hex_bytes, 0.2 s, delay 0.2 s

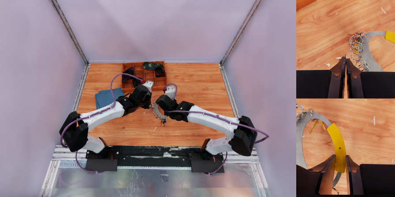R 111 802 402, -5 71 70, 99 -7 15, 18. L -2 802 447, 47 64 61, 86 -17 -49, 3. Camera 944, -1 86 51, 100 1 0

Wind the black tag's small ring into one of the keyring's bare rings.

800800800800800800FFF806805802801809800FFF
